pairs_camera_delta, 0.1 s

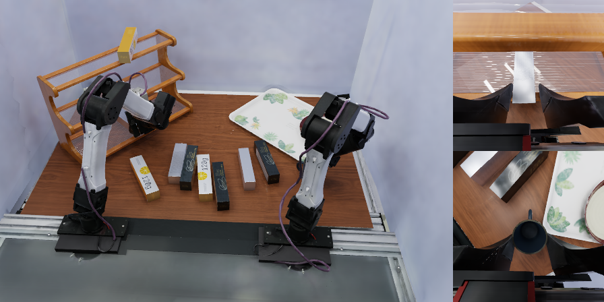R 292 46 1332, -61 26 75, 53 -57 63, 70. L -334 -94 1509, -66 -14 74, 70 -48 53, 59. Camera 1005, 1 -74 -67

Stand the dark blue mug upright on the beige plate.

R: position x=+0 y=+0 z=+0 grip=-40 | L: position x=+2 y=+3 z=-7 rotation rx=-0.7 ry=-0.6 rz=+0.1 grip=-1
